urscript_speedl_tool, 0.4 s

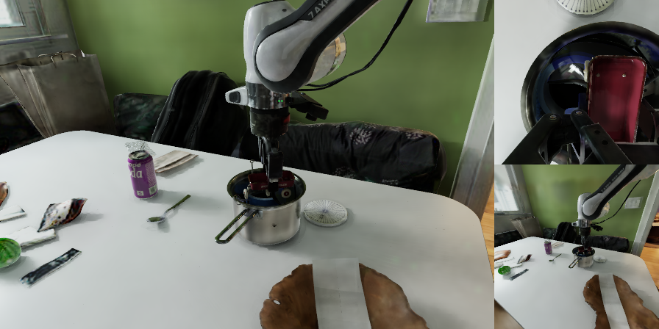R 38 341 613, 1 100 -2, 13 -2 -99, 50. Camera 458, -2 44 90, 100 4 0

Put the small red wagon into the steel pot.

speedl(in_tool([0.007, 0.008, -0.011, -0.05, 0.03, 0.01]), a=5)
rq_move(203)
